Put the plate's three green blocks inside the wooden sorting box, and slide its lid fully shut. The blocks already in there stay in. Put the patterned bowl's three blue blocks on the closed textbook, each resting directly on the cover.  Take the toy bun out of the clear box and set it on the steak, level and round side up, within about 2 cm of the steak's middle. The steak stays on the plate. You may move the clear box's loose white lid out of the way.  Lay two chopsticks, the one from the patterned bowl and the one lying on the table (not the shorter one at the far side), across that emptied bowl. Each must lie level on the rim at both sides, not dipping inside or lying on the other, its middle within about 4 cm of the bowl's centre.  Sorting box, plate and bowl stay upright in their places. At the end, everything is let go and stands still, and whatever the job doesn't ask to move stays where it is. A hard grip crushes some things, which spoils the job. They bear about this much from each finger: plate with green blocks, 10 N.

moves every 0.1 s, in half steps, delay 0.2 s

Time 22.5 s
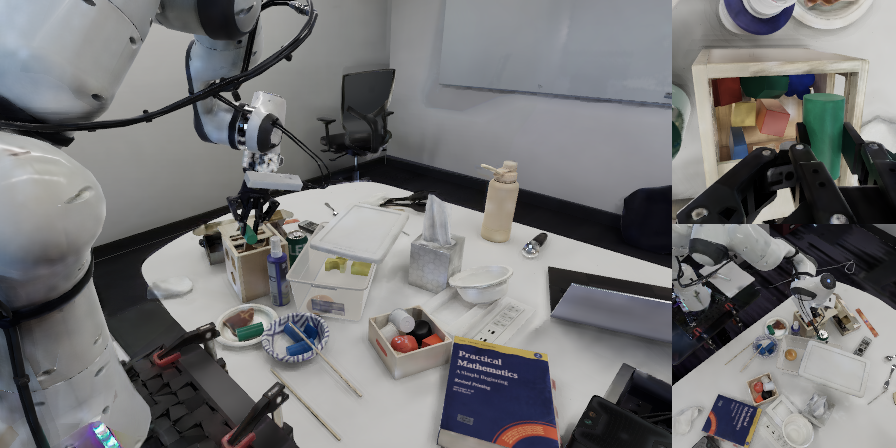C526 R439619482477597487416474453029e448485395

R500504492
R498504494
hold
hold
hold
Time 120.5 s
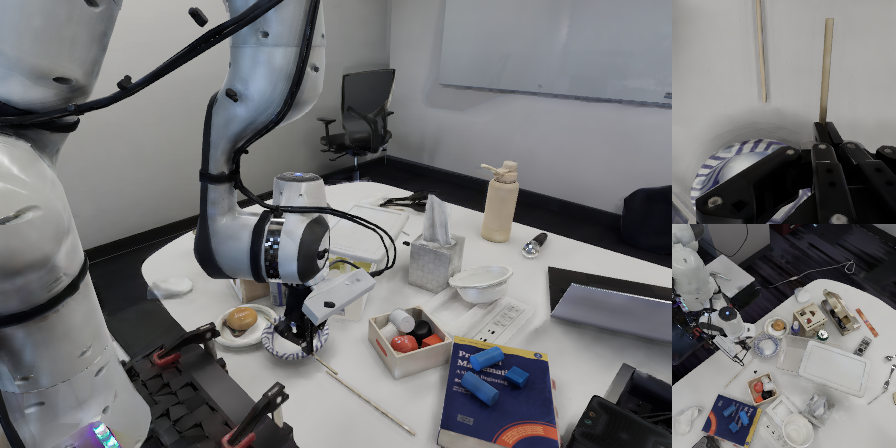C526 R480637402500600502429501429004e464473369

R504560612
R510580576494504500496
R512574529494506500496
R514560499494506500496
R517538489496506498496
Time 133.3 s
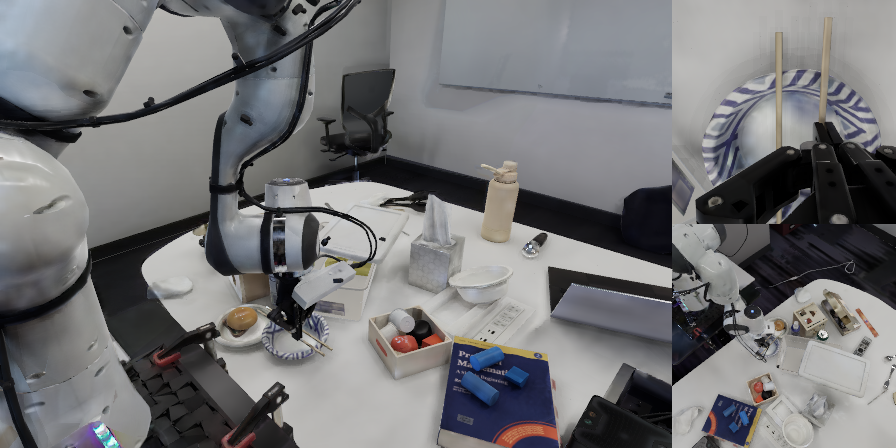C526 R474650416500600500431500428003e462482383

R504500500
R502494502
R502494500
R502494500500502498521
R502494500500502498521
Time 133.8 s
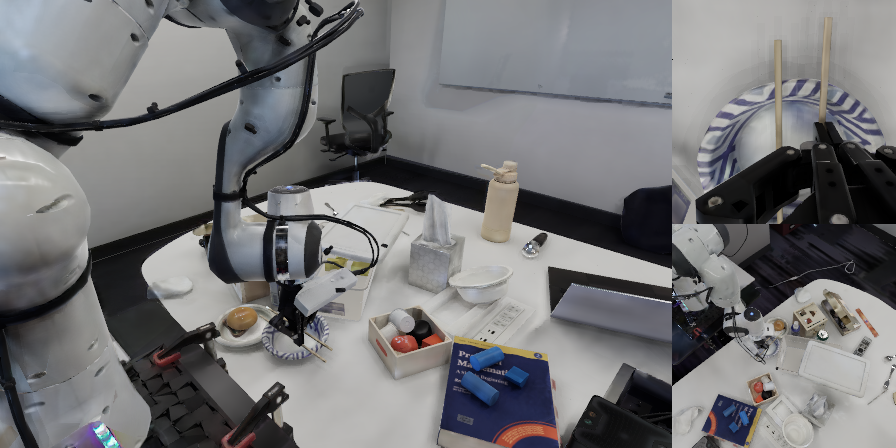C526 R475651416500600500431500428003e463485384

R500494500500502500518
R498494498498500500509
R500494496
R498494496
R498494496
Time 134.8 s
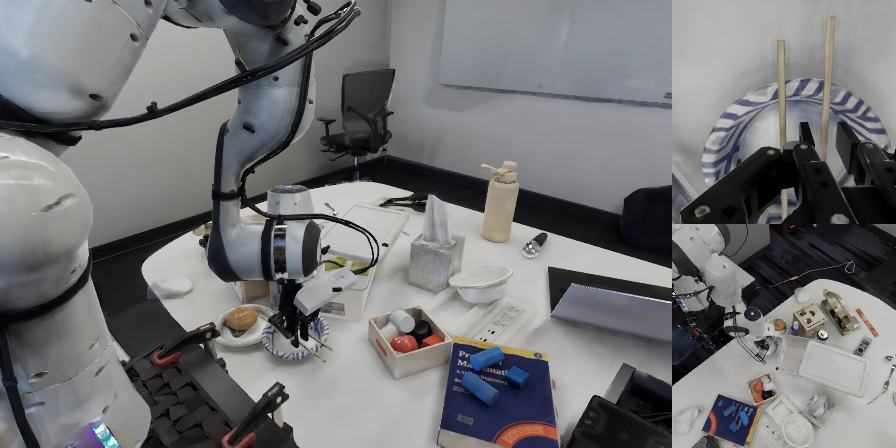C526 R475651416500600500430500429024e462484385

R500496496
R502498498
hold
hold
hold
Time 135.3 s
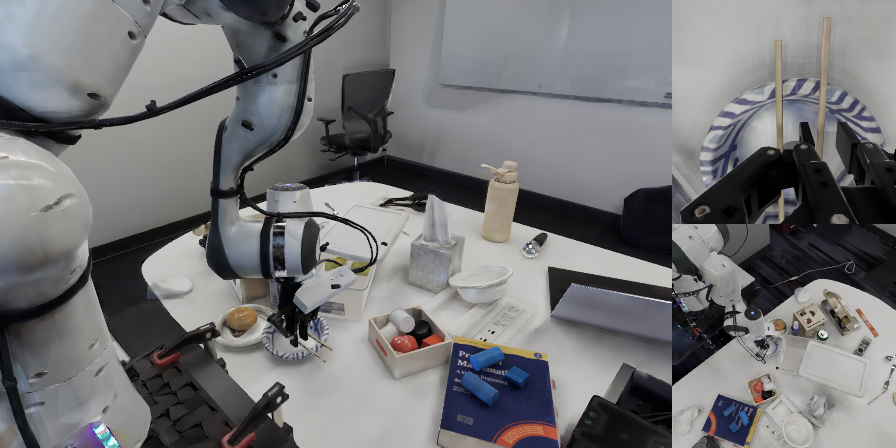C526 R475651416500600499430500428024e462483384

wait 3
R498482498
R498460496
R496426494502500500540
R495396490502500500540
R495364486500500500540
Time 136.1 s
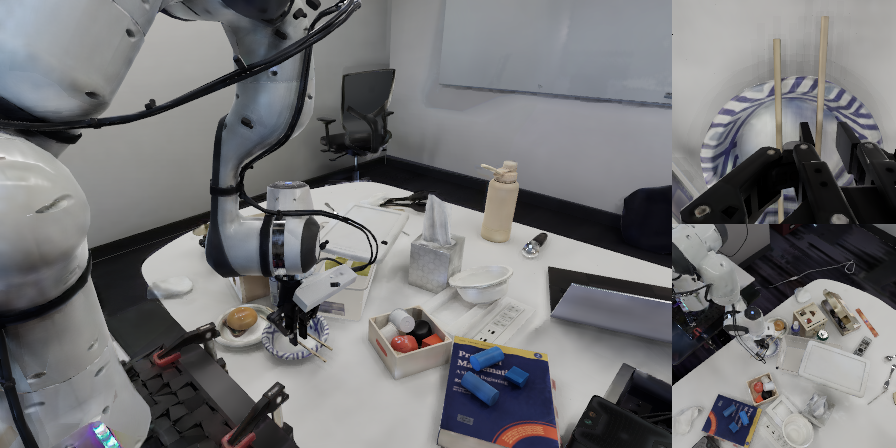C526 R474648416500600499430499428027e461479380

R493342480500500498540
R493330478500500498534
R493330474500500496524
R497358476500500496516
R503386482500498494506
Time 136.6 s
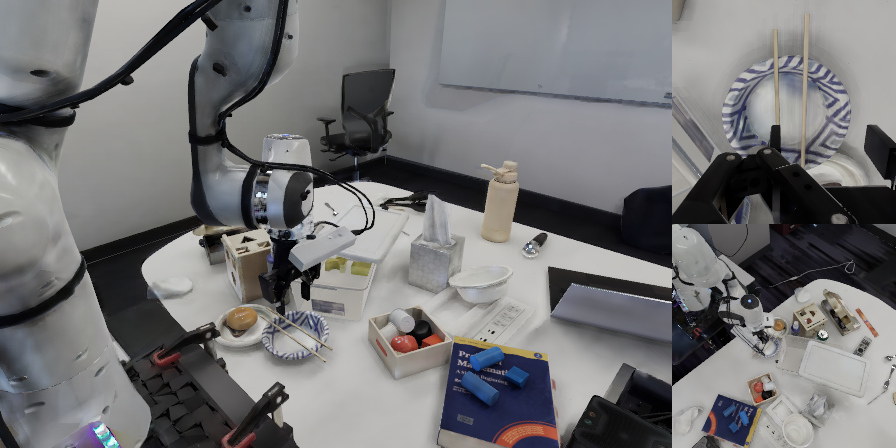C526 R473622416497600500430498429073e454463362

R505430488500498494500
R506462494
R504484500
R504494506
R505496510
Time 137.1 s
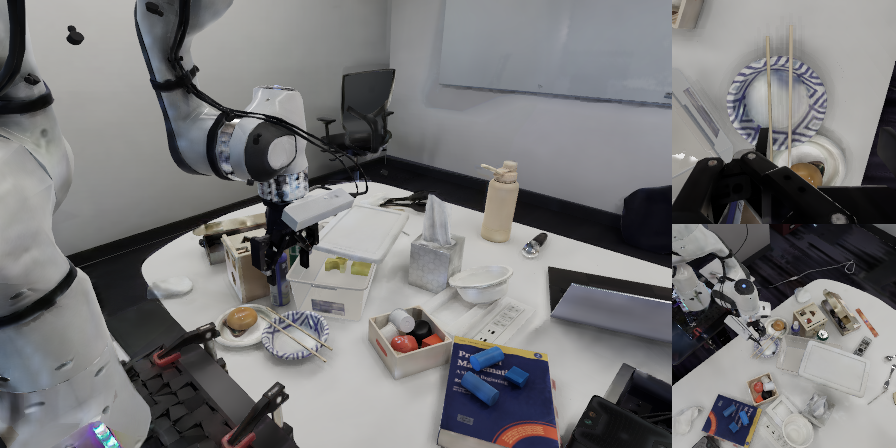C526 R472609413499600499431499428080e440453352

R507496514
R507496516
R507496516
R507496514
R505498510
R500500508
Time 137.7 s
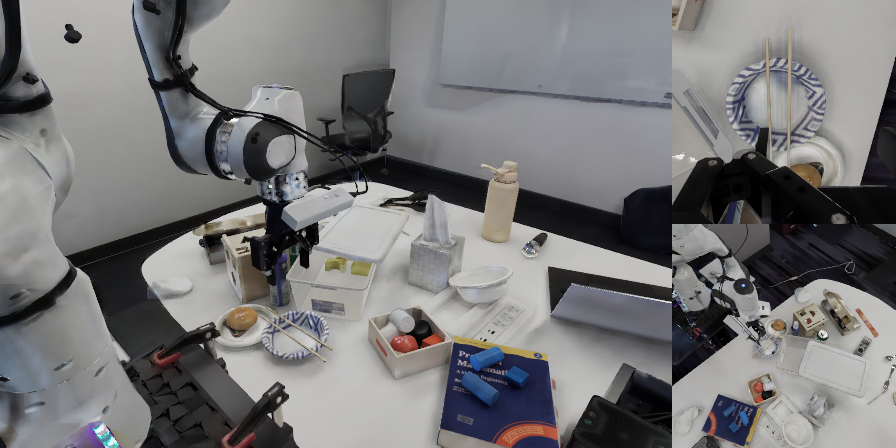C526 R473608413500600499430499428080e439453352

R498500504
hold
hold
hold
hold
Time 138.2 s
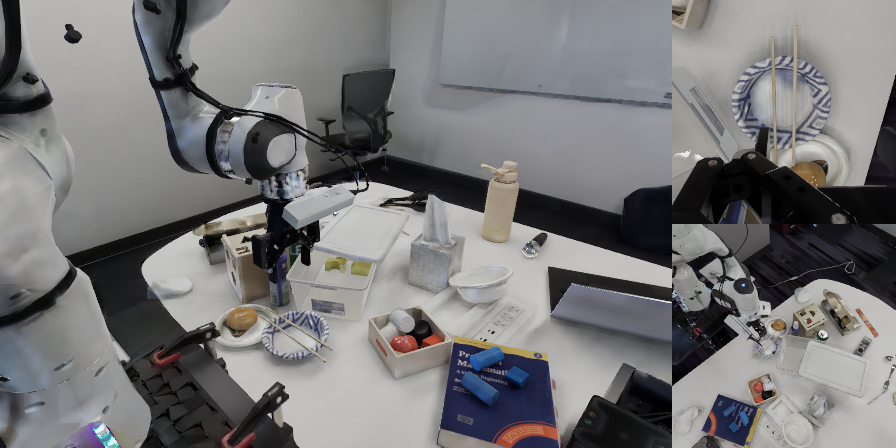C526 R473608414500600500430500428080e439453352

hold
hold
hold
hold
hold
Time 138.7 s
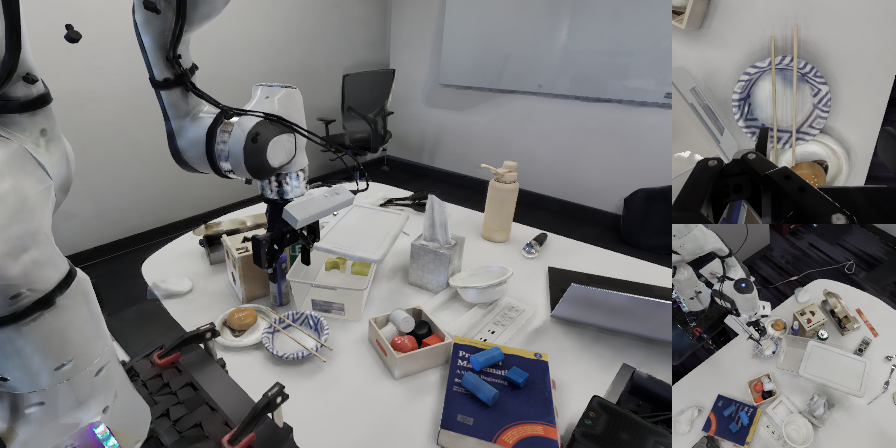C526 R473608414500600500430500428080e439453352

hold
hold
hold
hold
hold
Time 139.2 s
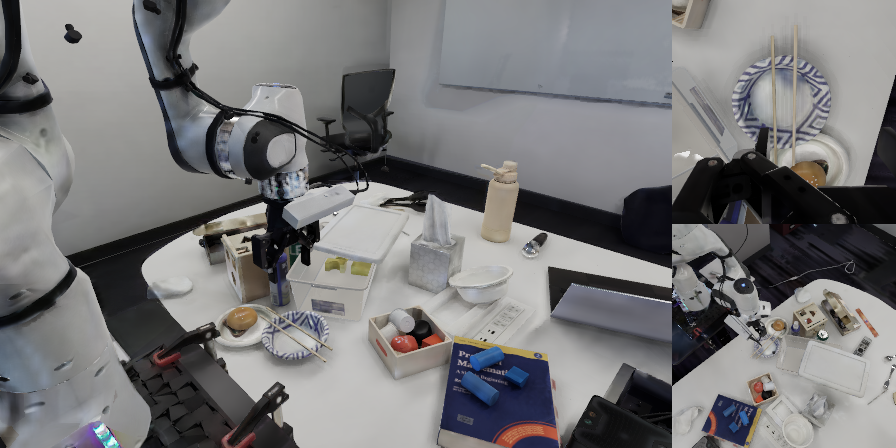C526 R473608414500600500430500428080e439453352

done
